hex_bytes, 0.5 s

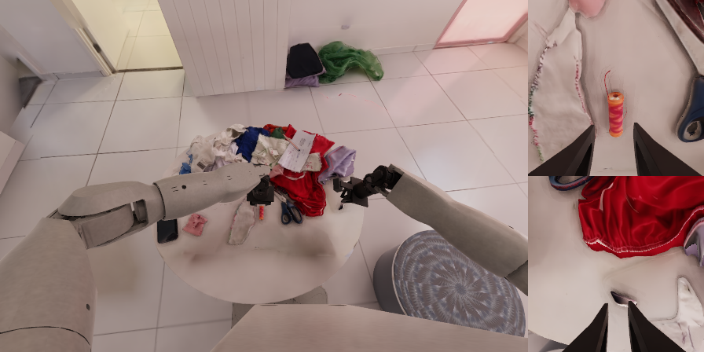R 298 789 316, -34 94 5, 14 0 99, 17. L -29 832 315, -1 100 -9, 100 0 -3, 35. Base. Head 0 62. Camera 894, -2 88 47, 100 2 0

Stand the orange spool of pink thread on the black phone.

8037FE7F9800800800CA37C57F28DA8018017F39C4800800800800800
